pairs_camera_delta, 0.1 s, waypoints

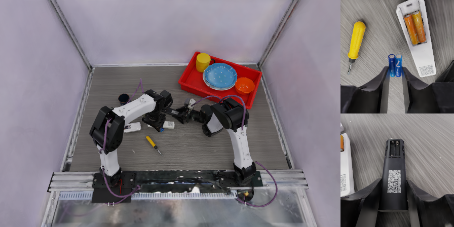R 35 -3 1078, -91 -30 28, 40 -80 45, 40. L -60 75 986, -14 47 87, 43 -77 48, 19. Camera 953, -2 -49 -87

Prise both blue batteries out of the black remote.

R: position x=+6 y=+22 z=+19 rotation rx=-6.3 ry=+2.7 rz=-1.4 grip=-15 | L: position x=+6 y=+23 z=-8 rotation rx=+1.6 ry=+0.6 rz=-2.0 grip=-7
